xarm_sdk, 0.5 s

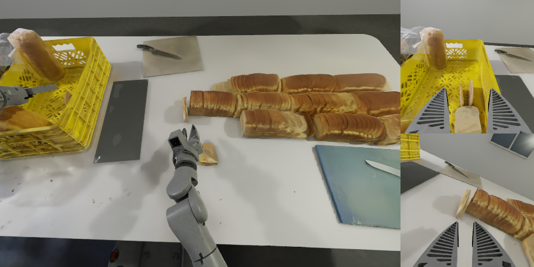R 626 -175 80, 89 5 -46, 23 -91 35, 32. L 708 398 240, 80 10 -59, 12 -99 0, 93. Camera 226 -250 721, 51 4 -86, 3 -100 -3
right.set_servo_cartesian([626.4, -174.6, 80.2, 142.7, -54.5, 46.0])
right.set_gripper_position(227)
left.set_servo_cartesian([708.1, 397.6, 240.0, 179.7, -53.6, 7.3])
left.set_gripper_position(659)

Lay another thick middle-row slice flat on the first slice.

right.set_servo_cartesian([655.7, -162.3, 80.1, 159.8, -60.0, 29.4])
right.set_gripper_position(223)
left.set_servo_cartesian([709.1, 397.5, 241.7, 179.8, -53.6, 7.3])
left.set_gripper_position(671)
